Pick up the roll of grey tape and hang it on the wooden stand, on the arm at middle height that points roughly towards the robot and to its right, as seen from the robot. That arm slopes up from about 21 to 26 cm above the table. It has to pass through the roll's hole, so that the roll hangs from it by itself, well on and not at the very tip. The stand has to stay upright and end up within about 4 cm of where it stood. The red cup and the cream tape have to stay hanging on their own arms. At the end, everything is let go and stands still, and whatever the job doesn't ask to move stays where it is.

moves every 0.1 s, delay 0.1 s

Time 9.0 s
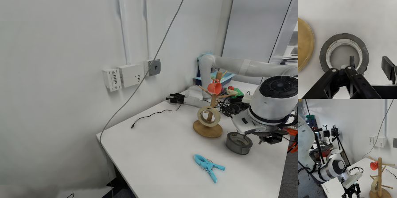C526 R610604351535587535572500430048e637458273

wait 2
R503509504
R506518507
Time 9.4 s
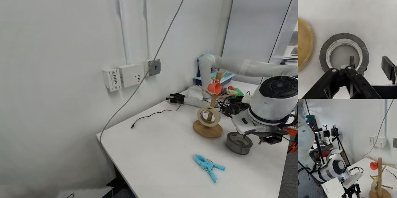C526 R610605352535587535572500430048e637459274

R509523510
R509525510
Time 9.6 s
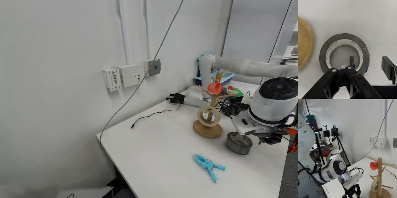C526 R611607353535587535573499431048e636460275

R506519508
R503516506501503501500
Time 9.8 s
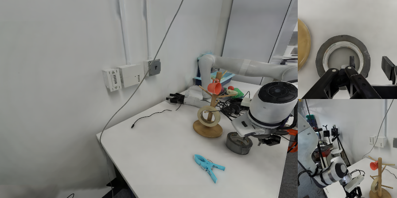C526 R613611354535587535573498432048e635461278

R501513504502503501500
R500512503502502501500
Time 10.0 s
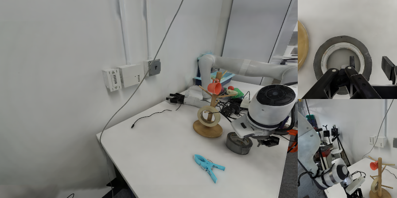C526 R613613355535587535573498431048e634463279

R500510502
R501510502
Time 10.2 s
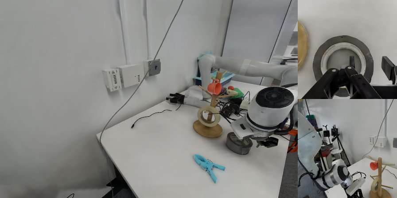C526 R613614355535587535573498432048e633464280

R501509502
R501508502501503501500
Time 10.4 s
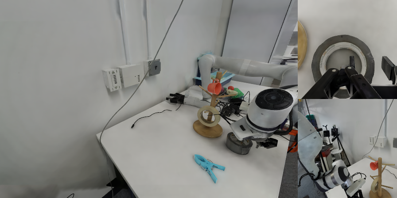C526 R613615355535587535573498432048e633464281

R500507502501503501500
R500506502501503501500
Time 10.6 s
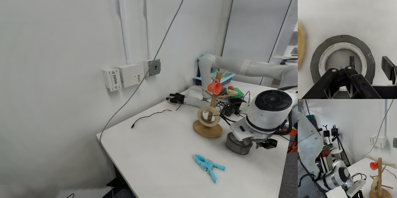C526 R614616355535587535573498431048e632465282

R500504501502502501460
R500503500502502501460
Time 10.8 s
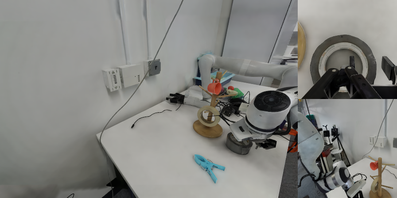C526 R614617356535587535573498431046e632465282

R500502500502502501460
R500501500501503501464
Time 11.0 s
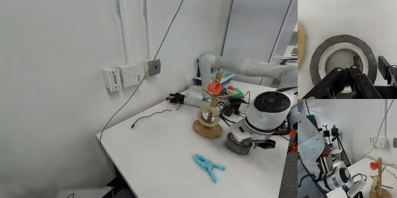C526 R614617356535587535573499432027e632466283

R499500500501503501474
R499500500501502500483
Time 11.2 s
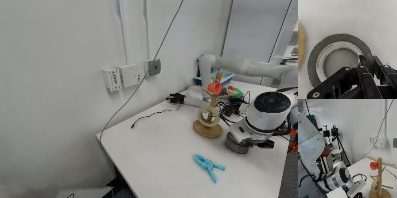C526 R614618356535587535572499431016e632466283

R500500499501502500484
R500500499500501500484
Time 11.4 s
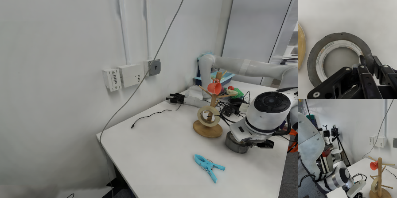C526 R614618356535587535572500430016e632466283

R500500499500500500485
hold
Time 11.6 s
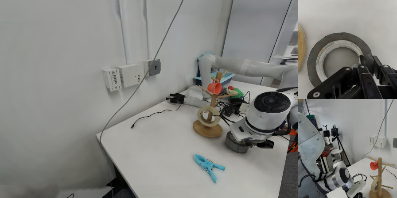C526 R614618356535587535571500430016e632466283

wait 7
R501478495503504504490
R503456491506508509490
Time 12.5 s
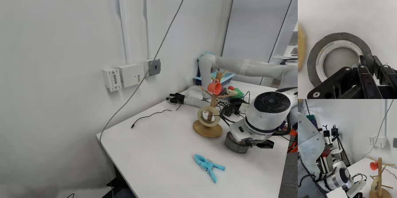C526 R613617356535587536571500430016e632465282

R504440486509513514490
R506429481510515517490
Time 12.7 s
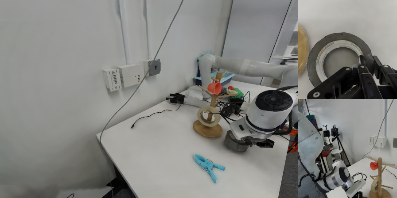C526 R613612356532587537567507426016e634462279

R507430477511516519490
R507435475511517519490
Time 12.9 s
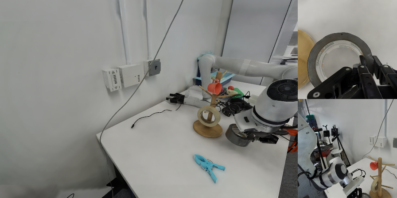C526 R612603355528587540561516422016e640457273

R506442476511517519490
R505447479511517519490
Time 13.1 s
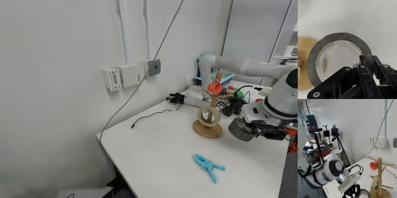C526 R612595352523587543552526419016e645453266

R504451483511517520490
R503453487512517520490
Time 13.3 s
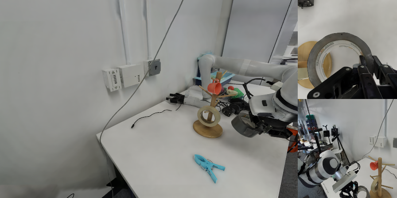C526 R612589350519587545542534416016e650451260

R502456490512517519490
R501458493512517519490
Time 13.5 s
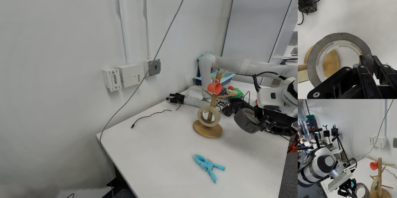C526 R611584349515586548531543415016e654449255

R500460496512516519490
R499462499512516519490
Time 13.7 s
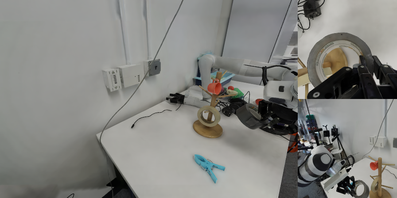C526 R610579349511585552519549415016e657448251

R498464502512516519490
R497466504512516519490
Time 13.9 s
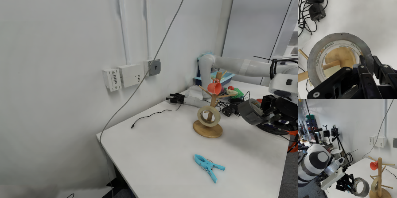C526 R609575349507583556507555417016e660448248

R495469507512516519490
R493472510511516520490
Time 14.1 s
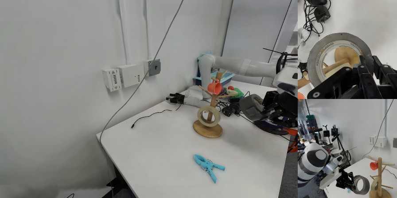C526 R608571350504580559495560420016e661448246

R492476513511516519490
R491479517510515517490
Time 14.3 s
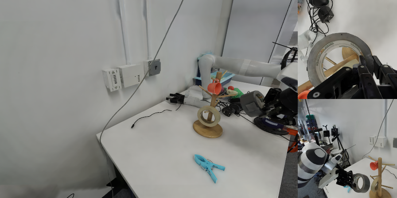C526 R606569351501578563483562423016e661447245

R492482518509512514490
R492486518507509511490
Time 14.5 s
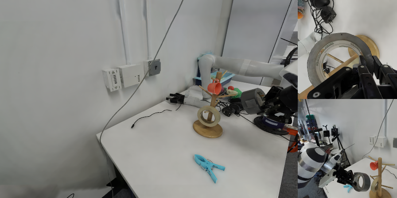C526 R605567352500575566472563428016e661447245

R493490518505507509490
R494493517504506508490
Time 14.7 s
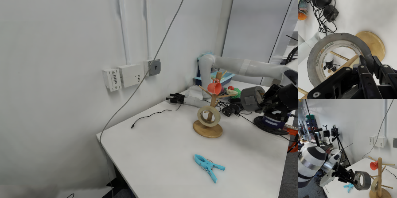C526 R604566354499574568466563430016e661448245

R494495517504505507490
R494496517504504506490
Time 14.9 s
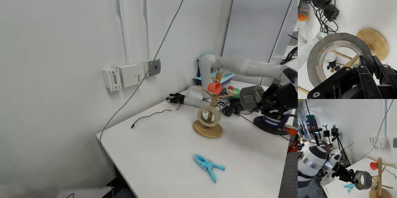C526 R603566355498573569462563432016e660448246

R494496517504504506490
R495495515503503505490
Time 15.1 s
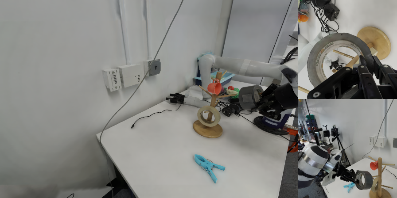C526 R603566357497572570458562434016e659448247

R496495512503502503490
R497494510
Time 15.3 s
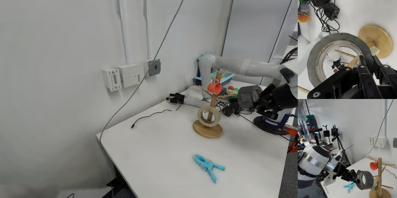C526 R602566358497571570456562435016e658448248

R498494508
R499493507
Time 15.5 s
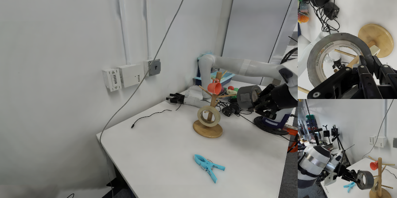C526 R602567358497571570455562435016e658448249

R500493507
R500494506
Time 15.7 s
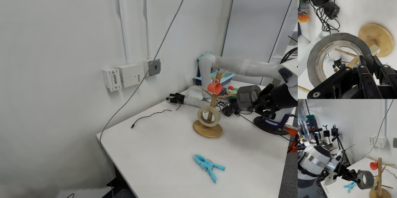C526 R601566358497571571455562436016e658448249

R501496504
R501498502
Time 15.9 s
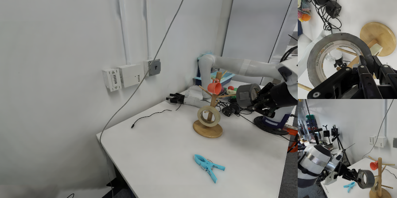C526 R601565359497570571455563436016e658448249

hold
hold
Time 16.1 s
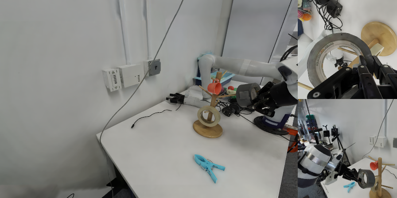C526 R602565360497570571455563436016e658448249

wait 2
R496507508500499500490
R491514516
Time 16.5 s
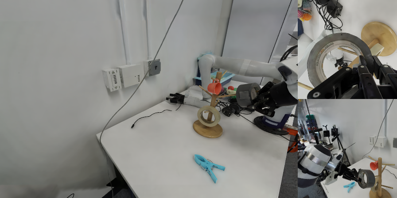C526 R602565360496570572455563436016e658448249

R488520523500498499490
R485524527
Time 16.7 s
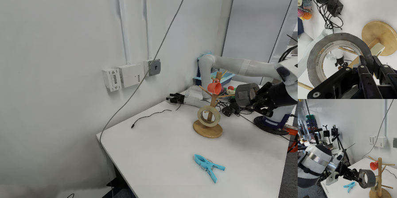C526 R601566362496569572456564437016e656448252

R484525527499498499490
R483524526
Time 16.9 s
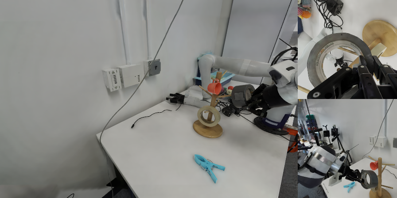C526 R599570366496569572457564436016e653450257

R484522523499498500490
R485520520500497500490
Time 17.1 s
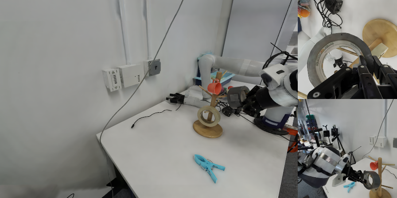C526 R597573369496569572458564436016e650451261

R486518517500497501490
R487516514
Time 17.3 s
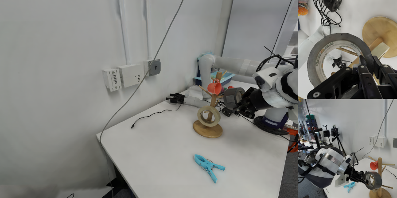C526 R596575372495569572459565436016e648452265

R490512510
R491509508499498501490
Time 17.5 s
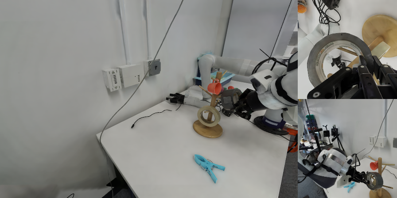C526 R594577373495569572459565436016e646453267

R491508506
R492507505499498502490
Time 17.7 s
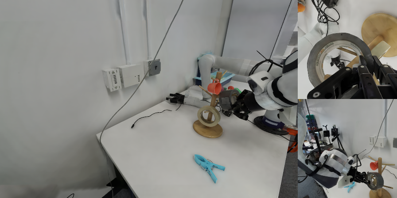C526 R593578374494569572459564435016e645454269

R492508505499498502490
R493509505499498502490
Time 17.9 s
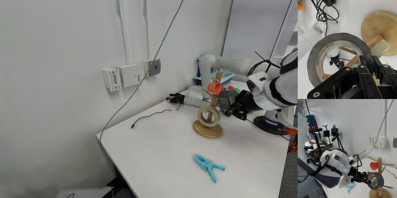C526 R592579375493569572459564435016e644455270

R494508504
R495506503
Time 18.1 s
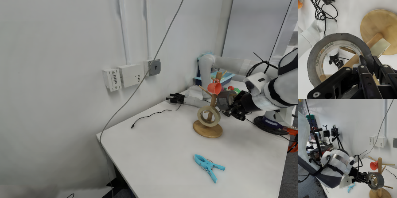C526 R591580375492569572459564435016e644455271

R496504502
R497502501
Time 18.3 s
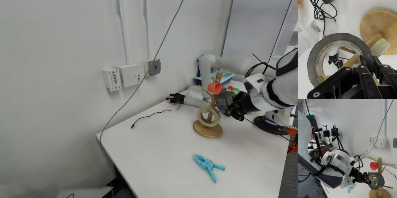C526 R591580376491569572459564435016e643456272

R499502500
hold
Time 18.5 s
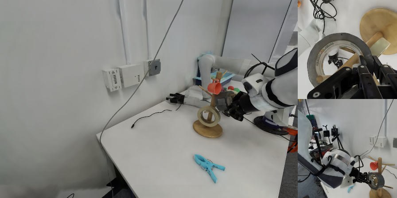C526 R591580376491569572459564435016e643456272

hold
R499501499499499500521
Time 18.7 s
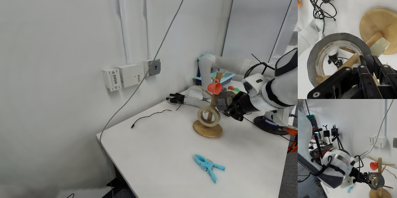C526 R591581376491569572459563434016e643456272

R499501500499499500521
R500500500500499500521
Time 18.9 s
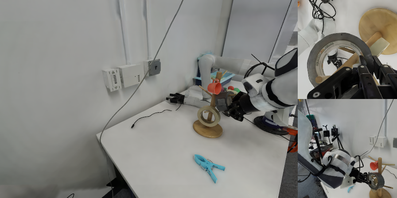C526 R590581376491569572459563434024e643456272

R501501500500499500513
R501502499
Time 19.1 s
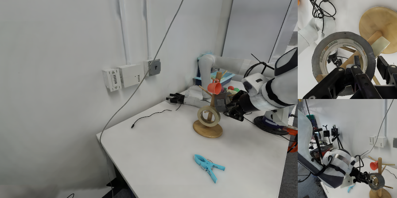C526 R590580376490569572460563434037e643456272

R501502499
R500502499
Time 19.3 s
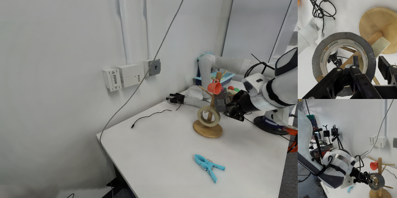C526 R590580376490569572460563434037e643456272

hold
hold
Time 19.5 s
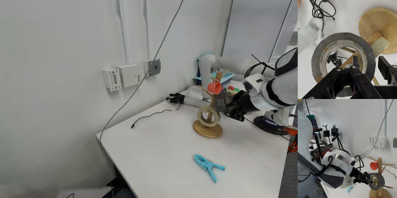C526 R591581376490569571460563434037e643456272

hold
hold
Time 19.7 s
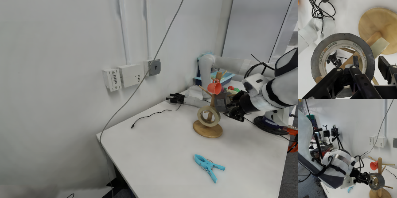C526 R590581376490569571460563433037e643456272

hold
R503493491
R507486482
R512478472
R517471463
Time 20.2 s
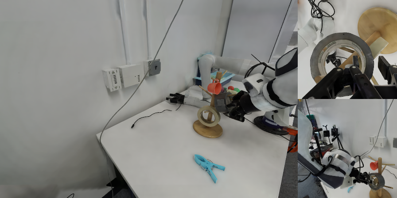C526 R591580374489570571459562433037e644455271

R522464455
R525460449
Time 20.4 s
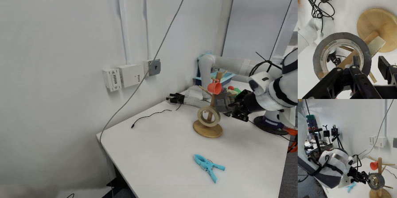C526 R592576370489570571459562433037e647453266

R522469458
R518478469
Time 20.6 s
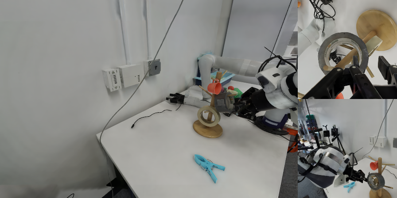C526 R594571365488569571459562433037e651451260

R514488480
R511495488
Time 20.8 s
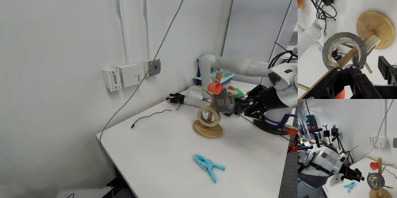C526 R595569362488569571459562433037e653449256

R509498492
R508498494
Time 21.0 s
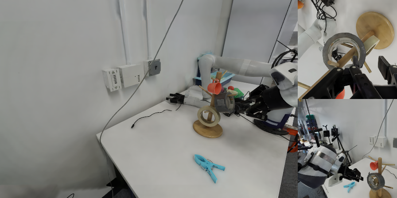C526 R596569361488569571459562433037e654449255

R507497495
R506496497
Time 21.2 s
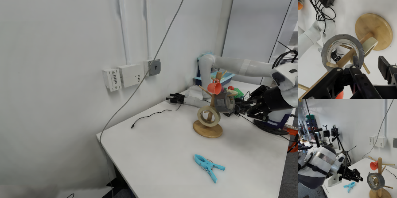C526 R596569360489570571459562433037e654449254

R504496499
R502498500
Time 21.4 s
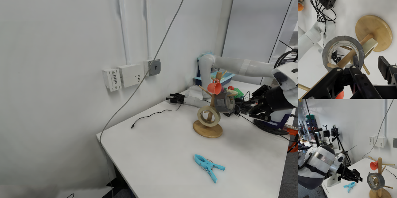C526 R598569360490570571459562433037e655449253

hold
hold
